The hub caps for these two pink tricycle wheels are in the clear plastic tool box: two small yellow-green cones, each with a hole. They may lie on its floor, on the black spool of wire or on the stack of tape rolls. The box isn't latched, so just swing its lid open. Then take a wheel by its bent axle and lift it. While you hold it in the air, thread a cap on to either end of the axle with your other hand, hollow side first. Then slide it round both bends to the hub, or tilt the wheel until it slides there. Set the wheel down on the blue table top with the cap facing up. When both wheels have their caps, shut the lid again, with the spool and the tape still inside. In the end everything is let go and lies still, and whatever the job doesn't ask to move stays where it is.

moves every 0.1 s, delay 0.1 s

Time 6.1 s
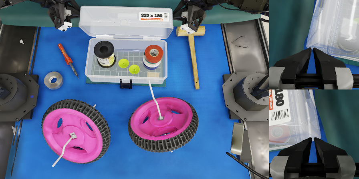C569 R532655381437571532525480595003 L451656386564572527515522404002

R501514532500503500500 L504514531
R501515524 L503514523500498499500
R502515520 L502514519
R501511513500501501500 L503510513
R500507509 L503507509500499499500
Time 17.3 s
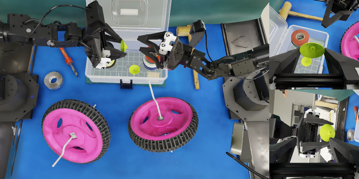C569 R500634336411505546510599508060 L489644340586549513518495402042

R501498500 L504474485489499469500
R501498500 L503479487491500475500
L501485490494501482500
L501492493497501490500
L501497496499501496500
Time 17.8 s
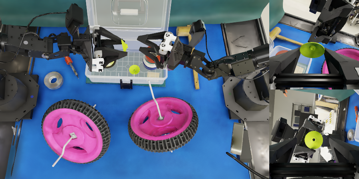C569 R500634336411505546510599509060 L490636335598517511515475404042

L501501497
L500501498
hold
hold
hold
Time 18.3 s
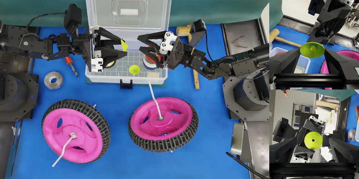C569 R500633336411504546509599509060 L490635335598515510514474405042

hold
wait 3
R493502499
R486502498
R475502496
R469501496
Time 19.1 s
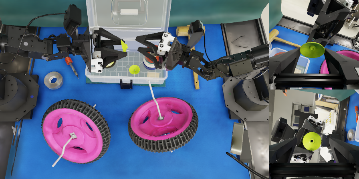C569 R498634336411505546510599509060 L490635334598514510513474404042

R470500495500499501500
R473500494
R479500495
R484499496
R490499496
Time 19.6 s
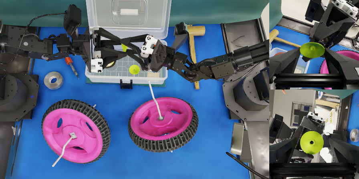C569 R488635335411505545510599510060 L490635334598514510513474404042

R494498497
R496497497
R497498497
R497498497
R497497497
R497499497
R498498498
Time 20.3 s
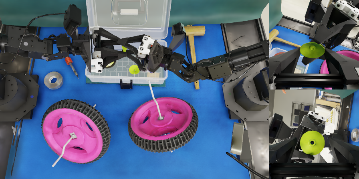C569 R486635334411504545510599510060 L490635334598514510513474404042

R499499499500500501474
R500500500500500501474
R500500500500500500484
R500500500500500500493
R500499499500500500493
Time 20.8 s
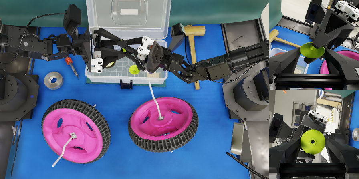C569 R486635334411504545509599509042 L490635334599514510513473405042

R500500499500500500493
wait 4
L500500500500500500517
L500500500500500500517
L500500500500500500511
hold
hold
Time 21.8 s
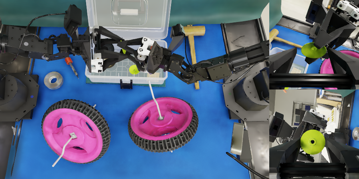C569 R486635334411504545509599509042 L490635334598514510513473405057

hold
R501500502
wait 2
R514499504 L487501497501500500500
R528497506 L473503493502501501500
R528494502507494493490 L466501478509506506483
R521494496513488486490 L467502465516511512483
R512495492517484482504 L471504457520516516490
R508495491517483482500 L473506456520518517500
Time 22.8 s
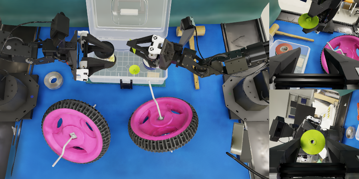C569 R493632333408509537518596521042 L480638326597524504507488401042

R505497489518482482490 L474505459519520516500
R503493490519482484490 L476503460519521515500
R502491489519481486504 L478500460516522514500
R502491490519481487500 L480497461515523512500
R502490491519480488490 L481497463514524512500
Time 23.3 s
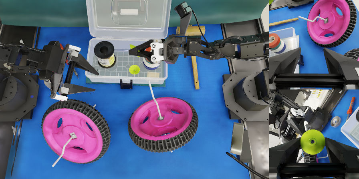C569 R495632328405527516531578555042 L468642309585550486475517405041

R502490491519480489490 L481497463513524512500
R502490490519479490504 L481497464513525511500
R502490491518480491500 L481497465512526510500
R502490491517479491490 L482499466511527511500
R502492491517478491490 L483500466510527511500
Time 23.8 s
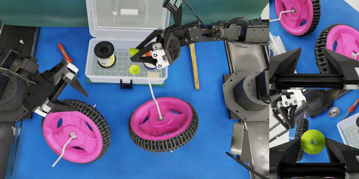C569 R496628324409542496519550585042 L459644294565570470437528428041

R501495492517478491504 L484499466509528511500
R501495492516478492500 L484499466508528511500
R501494491516477493490 L484499468507529511500
R501493491515476493490 L484498468506529511500
R501495492515476493504 L483498469505529511500
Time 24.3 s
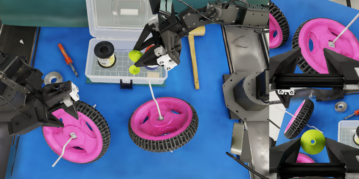C569 R497626320420557479489522597042 L451646281535585460408523467041

R501494492514476493500 L483499469504529511500
R501494492513475494490 L483499469503530511500
R502494491512474494490 L484498470502530511500
R502495494509480496504 L485508472501528510500
R501496495506486497500 L486517474500526509500
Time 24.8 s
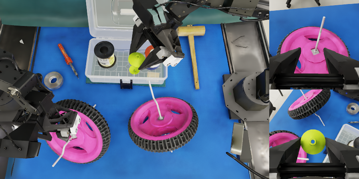C569 R497623317438570466453501588042 L444649269501591459401506513041

R500497498502494498490 L491522483499516506500
R500497498 L496522490499507503500
R500498498498500499504 L499513496
R500498498 L498506497
R500498498497500500490 L497500497
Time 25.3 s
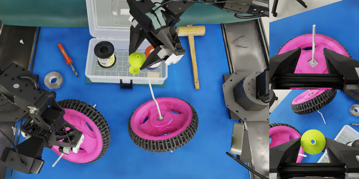C569 R497623316443573464445498583042 L442657264488592462405500530041

R499498498 L497499497
R499499499498501500504 L497499497
L497499498
R500500500499500500490 L498499498
L498499499
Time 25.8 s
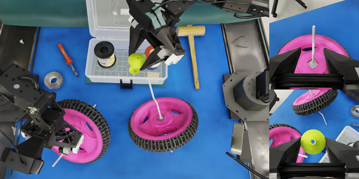C569 R497622316443573463444499583042 L442658264488591461405500530041

R500499501500501500504
hold
R501500501500500500490
hold
R500500499500500500504
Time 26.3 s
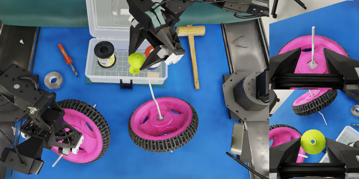C569 R497622316442573462445500584042 L441658263487591461405500530041

hold
R500500499500499500490
L502507506
R500500500500500500504 L503515511
L506524518
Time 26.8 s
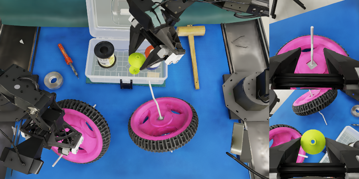C569 R497622316442573462445500584042 L441659264486591461405500532041

R500500500500500500490 L509531522
L507532516
R500500499500500500504 L504532508
L502524502
R500500500500500500490 L501518500
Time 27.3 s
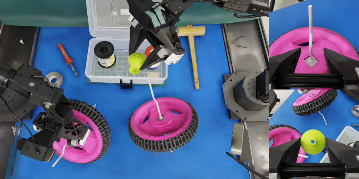C569 R497622316442573462445500584042 L443670270487591461405500531041

L501511500
R500500500500500500504 L501506501
L501503501
R500500500500500500490 L500502501
L500503501
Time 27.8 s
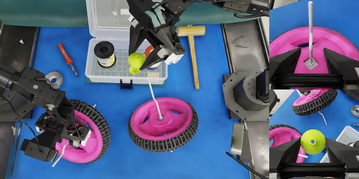C569 R497622316442573462445500584042 L443673270487591461405500531041

R500500500500500500504 L500502501
L501502501500500500460
R500500500500500500490 L500502500500500500460
L500501500500500500473
R500500500500500500504 L500500500500500500493
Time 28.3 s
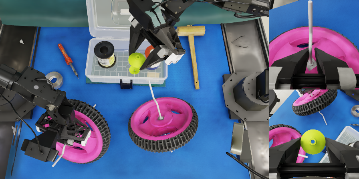C569 R497622316442573462445500584042 L443674270487591461405500531005

hold
R500500500500500500490
hold
R500500500500500500504
hold
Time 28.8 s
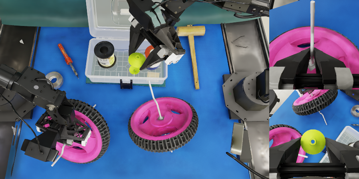C569 R497622316442573462445500584042 L443674270487591461405500531002

R500500500500500500490
hold
R500500500500500500504
hold
R500500500500500500490 L501498500499495499499
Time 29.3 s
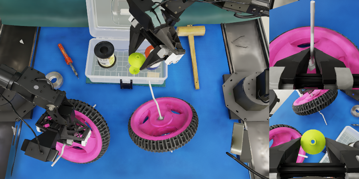C569 R497622316442573462445500584042 L443674270487591461405500531002

L501496500497490497499
R500500500500500500504 L503492500496483495499
L504489500495479494499
R493499493500500500490 L506485500494477492498
R485499487 L506483500494477491498
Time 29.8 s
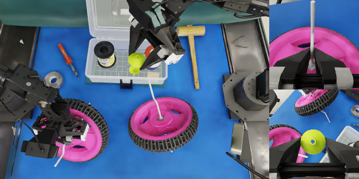C569 R497622316442573463445500584042 L443673270499590456401504511003

R475498476500500500504 L506482500494477491498
R470497469 L506482499494478491498
R467497466500499500490 L505482498494478491498
R465496467 L505482498494478490498
R465496468500499501504 L506481499494478490498
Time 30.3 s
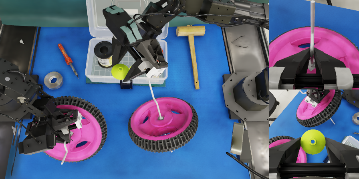C569 R485622306443573463446500584042 L445669271524586454404513474003

R465495468 L506481499495479490498
R466494467501499501490 L507481500495479490499
R467494467 L507481499495480489499
R475495473500499500504 L507481499495480489499
R482495479 L507480499496480488499
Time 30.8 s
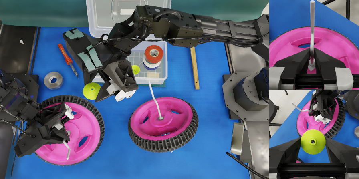C569 R469621294443573463445500584042 L446664272547579462422518441003

R492494489500500501490 L508480499496481488499
R498495495 L509479499497482488499
R501495497500500501504 L510480500497482488499
R501495498 L510479500497481488499
R501495498500500501490 L511479500497481488499
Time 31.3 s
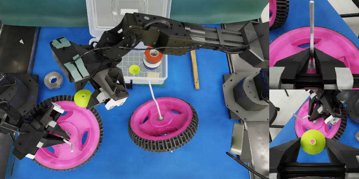C569 R465621291443573463445500584042 L447660273566571477450519416002

R501495498 L513480500498481489499
R501496498500500501504 L514478499497481489499
R501496497 L515476498497480489499
R501496498500500501490 L514476498496480489499
R501496500 L514476498496480490499
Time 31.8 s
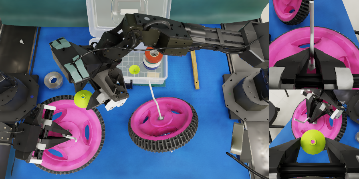C569 R465621290443573463445500584042 L450656274578563498482519403002

R501497500500500501504 L514475499496479490499
R501497500 L514476499496479490499
R501498500500500500490 L513476499496479489499
R502498500 L513476499496479489499
R502498500500500500504 L513476498496479489499
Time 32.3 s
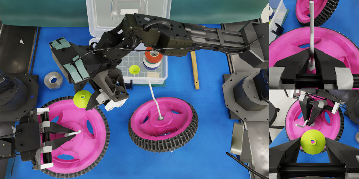C569 R465621290442573463445499584042 L454651275580556522518513402002

R501498500 L513476499496479489499
R501499500500500500490 L513476500496478489499
L512476500496478489499
R501499500500500500504 L510478499496483491499
L508481500497487492499
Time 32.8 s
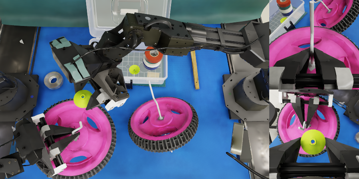C569 R465620290442573463445499584042 L457647276574550545550505413002

R500500500500500500490 L507484499498493494499
L506486500499497495499
R500501500500500500504 L506487500499499495499
L505488500499499496499
R500501500500500500490 L505487501499499496499
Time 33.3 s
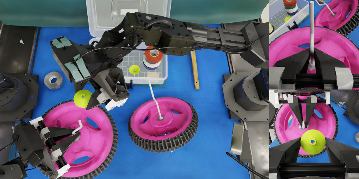C569 R466620290442572463445499584042 L457646275571549550557502418002

L505487500499500495499
R500502500500500500504 L505489500500500496499
L503492500
R500500500500500500490 L502494501
L500497501
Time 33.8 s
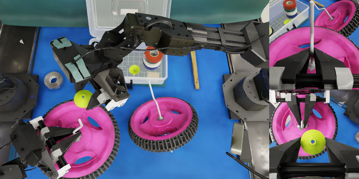C569 R466620290442573463445499584042 L459643275572547551557500418002

R500500500500500500504
hold
R500500500500500500490
R499501493
R497501486500500500504
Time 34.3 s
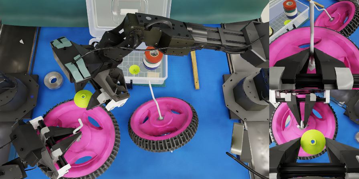C569 R466620290442573463445499584042 L459643275573547551557500418002

R495503476
R493505471500499500490
R491513476
R491519483501500499504
R492518493
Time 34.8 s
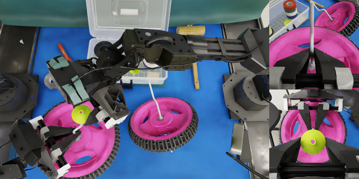C569 R465620280442572462444499583042 L459642275573547551557500418002

R493518498501501498490
R495517500
R495514501500501498504
R496513501
R496512501500501498490
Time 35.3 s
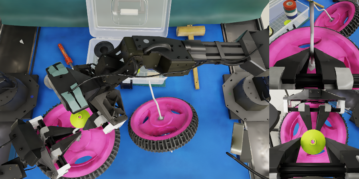C569 R464622279441571462444498583042 L459642275573547551557500418002

R497510501
R497509501500501498504
R498506501
R498503501500500499490
R499502501
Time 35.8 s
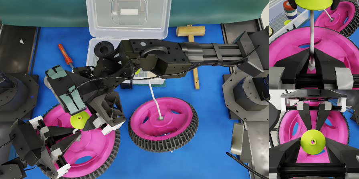C569 R463624278442572463445499583042 L459642275573547551557500418002

R499499501500500500504
R500497501
R500497501500500501490
R500497500
R500497501500500501504
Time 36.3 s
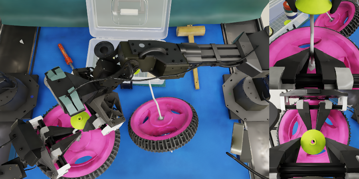C569 R463625278443573463445500583042 L459642275573547551557500418002

R500497501
R500498501500500501490
hold
R500498501500500500504
R501499501
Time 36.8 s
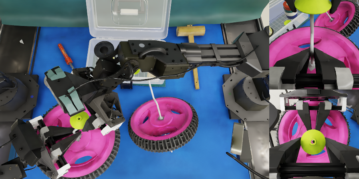C569 R463625278442573463445499583042 L459642275573547551557500418002

R501498501500500500490
R500500501
R499500504500500500504
R499502503
R499504502500500500490
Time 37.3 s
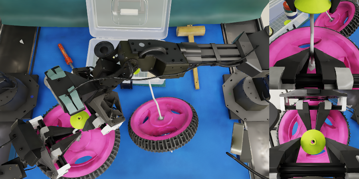C569 R463625279442573462445499583042 L459642275573547551557500418002

R500506501
R500507500500500500504
R501506500
R501505500500500500490
R501505500
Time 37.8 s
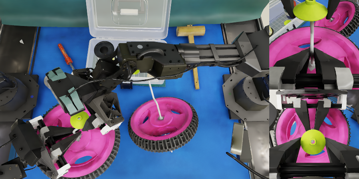C569 R462628279442573462445500583042 L459642275573547551557500418002

R501505500500500500504
R501506500
R501506499500500500490
R501506500
R501505499501500500504
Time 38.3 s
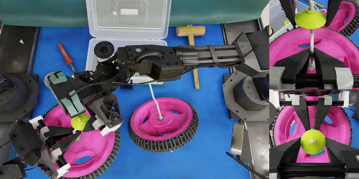C569 R462631279443573462445500584042 L459643276573547551557499418002

R502502499
R502501500501500500490
R502501500
R502500500500500500504
R502499500
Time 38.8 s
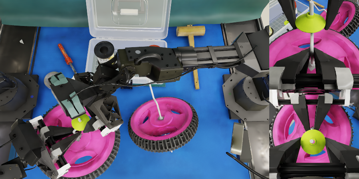C569 R462632279443573463445500584042 L459643276573547551557499418002

R502499499500500500490
R502498499
R501498500500500501504
hold
R500499500500500500490
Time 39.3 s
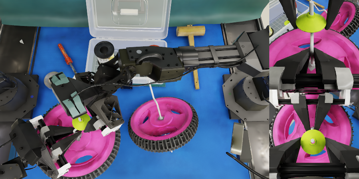C569 R462632279442573463445499584042 L459642276573546551558499418002

hold
R500500499500499500504
R499499499500500500515
R499499499500500500514
R499499499500500500510
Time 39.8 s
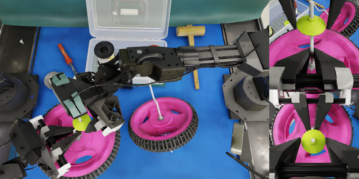C569 R463632279443573463445499584049 L459642276573546551558499418002

hold
hold
R499502500
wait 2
R500503499
R499503500 L502501502501500498499
R500503500 L503501502503500496499
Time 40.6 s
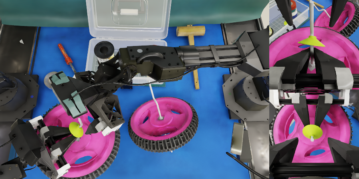C569 R462631279442573463445499584055 L459642275573546550557499418002

R500501500500500500496 L505501504505500493499
R499500500 L505503504507500491499
R499498500500500500489 L506505504509500490499
R499497500500500500491 L506506504509500490499
R499498499500500500491 L506507504510500491499
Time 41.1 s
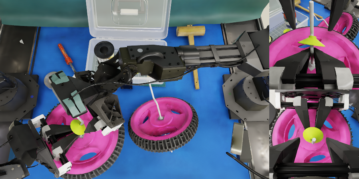C569 R462630279442572463445499584046 L461641277578534553557497418002

R499499500 L506506503510500491499
L506506503510500491499
R499502499 L506506504510499490499
R499502499 L506505505510499490499
R499503499 L506505506510499490499
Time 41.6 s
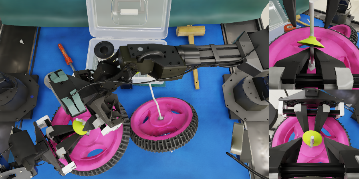C569 R462629279442572463445499584040 L464642278582516555556497417002

L507505506510499491499
L507504508510499491499
L507504507509499490499
L506504508509499490499
L504504506508499492499
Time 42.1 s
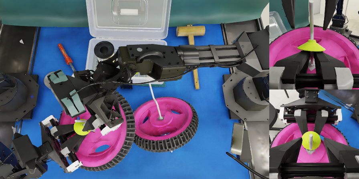C569 R462630279442572463445499584040 L467642280583497556556497417002

L503504506507498495499
R501500499500500500460 L502504504505498497499
R500500499500500500460 L501505504503499499499
R500501500500500499474 L500505503
R500500501500500500494 L500505504
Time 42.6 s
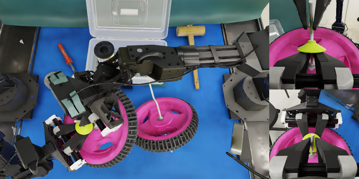C569 R462630279442573463445499584005 L468641281582488556556498417003

R499501503 L500505503
R500500502 L500505503
L500505503
L500504503
L500504503
